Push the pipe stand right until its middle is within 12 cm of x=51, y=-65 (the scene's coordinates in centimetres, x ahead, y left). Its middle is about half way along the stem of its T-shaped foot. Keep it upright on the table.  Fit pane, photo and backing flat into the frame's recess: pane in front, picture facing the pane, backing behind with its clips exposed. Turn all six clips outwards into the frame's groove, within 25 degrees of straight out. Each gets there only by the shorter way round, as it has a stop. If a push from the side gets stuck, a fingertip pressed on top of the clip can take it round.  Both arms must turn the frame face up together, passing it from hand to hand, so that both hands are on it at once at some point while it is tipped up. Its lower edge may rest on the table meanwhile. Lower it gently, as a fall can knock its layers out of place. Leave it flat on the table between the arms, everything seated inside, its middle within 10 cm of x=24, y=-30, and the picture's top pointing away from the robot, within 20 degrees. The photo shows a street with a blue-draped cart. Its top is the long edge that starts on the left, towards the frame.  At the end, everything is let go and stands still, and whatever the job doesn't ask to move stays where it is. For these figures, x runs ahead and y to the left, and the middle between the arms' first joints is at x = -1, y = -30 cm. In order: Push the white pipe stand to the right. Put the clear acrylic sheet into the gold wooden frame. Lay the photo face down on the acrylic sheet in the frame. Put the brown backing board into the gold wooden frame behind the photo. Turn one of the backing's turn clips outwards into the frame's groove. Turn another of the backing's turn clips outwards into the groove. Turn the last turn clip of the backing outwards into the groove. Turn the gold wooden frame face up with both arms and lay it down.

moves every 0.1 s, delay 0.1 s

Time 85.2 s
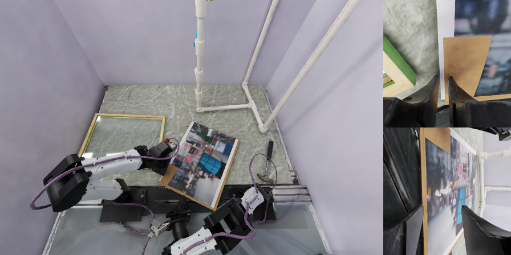C559 R496702279469528591517408535048 L472715312524596517590485459010

L499503503502499500493
L499503503502499500493
L499503503502499500493
L499503503
L499503503
L499503503
L499503503
L499503503
L499503503
L499503503
L499503503
L500499502497500502493
L500495500491500504493
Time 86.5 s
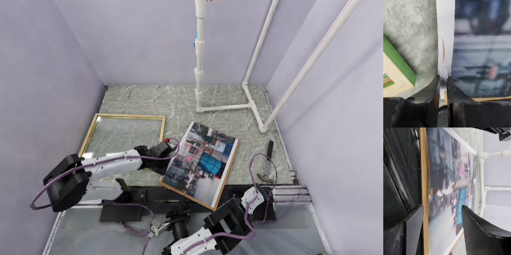C559 R496702279469528591517408535048 L472715312524596517590485459008

L500489500485500507493
L500483500480500509493
L500476500477501510493
L499472499476501510493
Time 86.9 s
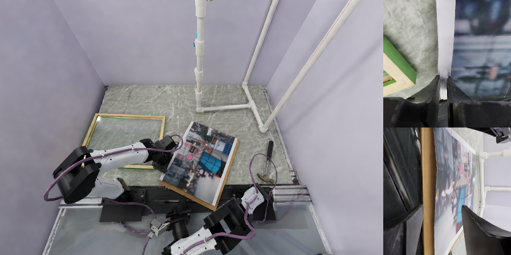C559 R496702279469528591517408535048 L473713313517598506591487462008

L497477494481502507493
L494484491486502504493
L492491488491502503493
L494493491494501501493
